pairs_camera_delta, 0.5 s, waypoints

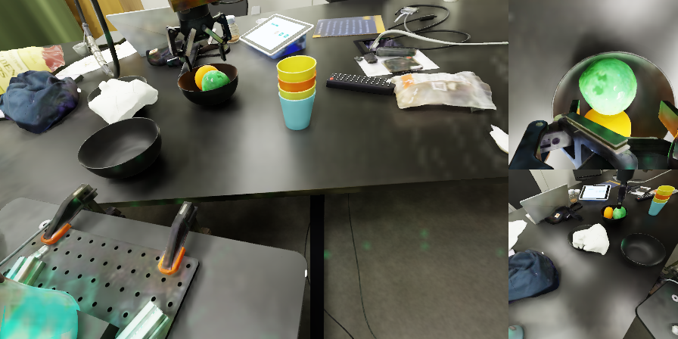R -121 -271 651, 13 70 70, -89 40 -22, 85. Camera 361, -14 -70 -71

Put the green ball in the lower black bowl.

position x=+15 y=+47 z=+47 rotation rx=-1.4 ry=-6.7 rz=-7.3 grip=-1
